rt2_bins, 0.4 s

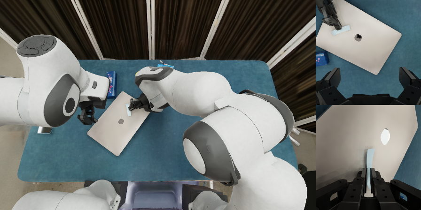R 439 168 37, -22 69 -69, -21 66 72, 6. L 327 246 298, -2 -2 -100, -100 -2 2, 85. Camera 140 12 871, 37 2 -93, 10 -100 2

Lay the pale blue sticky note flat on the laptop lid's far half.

0 134 108 160 129 127 129 124 128 128 128 128 128 128 0
